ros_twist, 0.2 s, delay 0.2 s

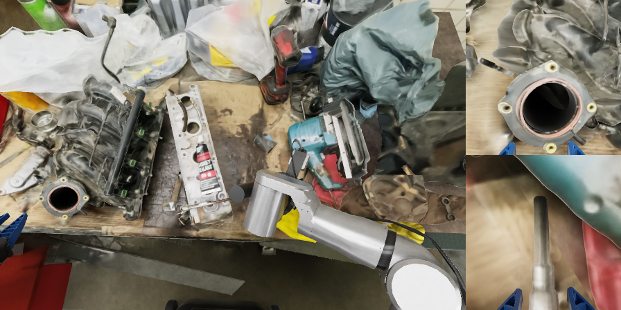R 476 -219 23, 34 -45 -83, -38 -87 31, 28. L 326 391 264, 71 5 -70, 7 -100 0, 30. Camera 291 -34 756, 35 2 -94, 5 -100 0

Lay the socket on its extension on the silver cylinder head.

right_twist: {linear: {x: 0.000, y: -0.001, z: -0.015}, angular: {x: 0.00, y: 0.00, z: 0.00}}
right_gripper: {position: 0.028}
left_twist: {linear: {x: 0.000, y: 0.000, z: 0.000}, angular: {x: 0.00, y: 0.00, z: 0.00}}
left_gripper: {position: 0.030}
